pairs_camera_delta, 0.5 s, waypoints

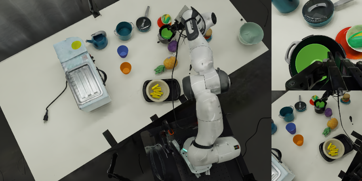R 237 -437 1434, -62 -7 78, 53 -77 35, 11. Camera 1389, 0 -22 -98

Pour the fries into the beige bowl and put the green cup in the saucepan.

position x=+0 y=+1 z=-2 rotation rx=-0.1 ry=+0.1 rz=+0.0 grip=+1
